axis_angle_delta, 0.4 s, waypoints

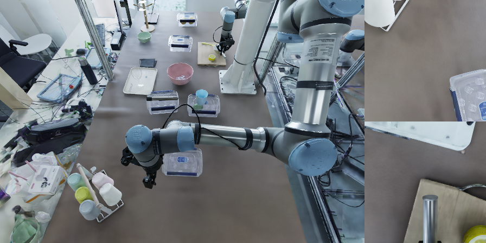R 93 -282 68, 0 0 -100, 97 23 0, 17. L 486 843 251, -6 -3 -100, -23 -97 5, 88. Camera 368 1123 1015, 3 -59 -81, -100 -4 0

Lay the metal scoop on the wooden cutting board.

right position: 0.1 0.0 -0.7; rotation: 0.30 0.01 -0.95 0.1; gripper: 3.8
